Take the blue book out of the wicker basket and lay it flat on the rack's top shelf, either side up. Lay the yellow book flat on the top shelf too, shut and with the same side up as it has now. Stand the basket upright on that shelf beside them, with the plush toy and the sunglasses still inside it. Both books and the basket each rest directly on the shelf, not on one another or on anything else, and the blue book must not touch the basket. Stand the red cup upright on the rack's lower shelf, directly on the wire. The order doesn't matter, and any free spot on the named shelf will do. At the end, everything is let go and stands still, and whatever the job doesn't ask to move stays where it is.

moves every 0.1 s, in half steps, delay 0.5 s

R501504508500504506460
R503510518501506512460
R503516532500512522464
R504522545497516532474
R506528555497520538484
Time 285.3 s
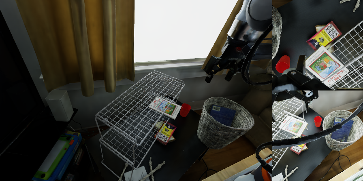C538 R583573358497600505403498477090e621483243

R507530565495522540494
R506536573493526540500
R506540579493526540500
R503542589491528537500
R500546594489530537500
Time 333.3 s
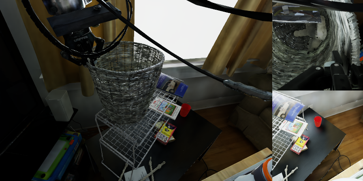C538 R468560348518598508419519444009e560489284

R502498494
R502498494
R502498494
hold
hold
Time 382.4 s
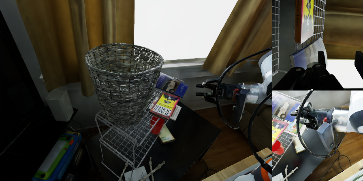C538 R579597380413528541475404511046e615474299

hold
hold
hold
hold
hold
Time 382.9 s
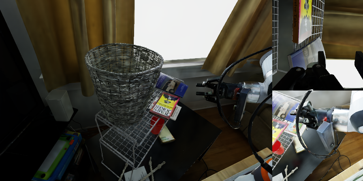C538 R578597380413528541475404512046e615474297

hold
hold
hold
hold
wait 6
R500498504
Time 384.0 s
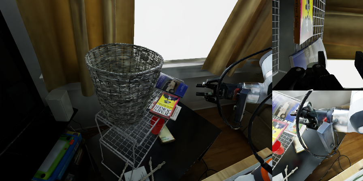C538 R578597380413528541475404512046e615474298

done
